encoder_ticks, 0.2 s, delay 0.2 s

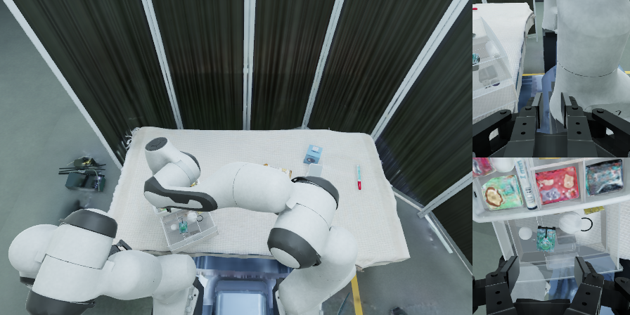R joints 31 6 28 -113 5 112 -4, 261 229 281, -18 -3 -98, 28 -96 -2, 56. L joints 10 -10 67 -153 -4 87 122, 76 382 188, -8 -89 -46, -100 8 1, 20. Camera -161 -24 1243, 56 3 -83, 3 -100 -2
2402,2121,2367,757,2110,3320,2000,56,2157,1936,2806,305,2007,3044,3439,20

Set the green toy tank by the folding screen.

2421,2086,2386,675,2139,3361,2047,56,2176,1929,2790,300,2004,3046,3438,20
